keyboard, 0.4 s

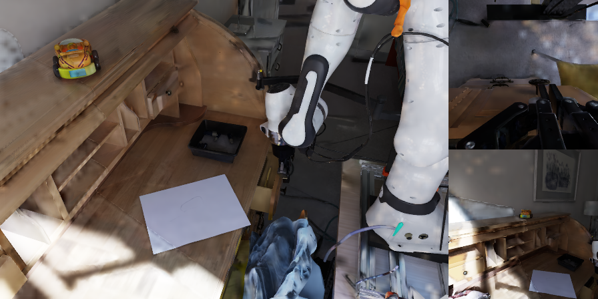R 212 851 840, 17 98 -9, -29 -4 -96, 4. Camera 803, 0 65 76, 100 0 0

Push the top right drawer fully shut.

> d10 f2 s3 j1 x2
